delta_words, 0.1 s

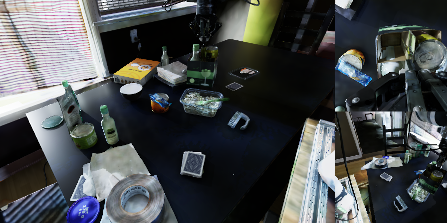R 143 231 785, 1 100 -1, 94 -1 -33, 3. Camera 525, -2 59 81, 100 3 0

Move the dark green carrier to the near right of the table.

R right 32 up 3 away 36 cw 1 close 3
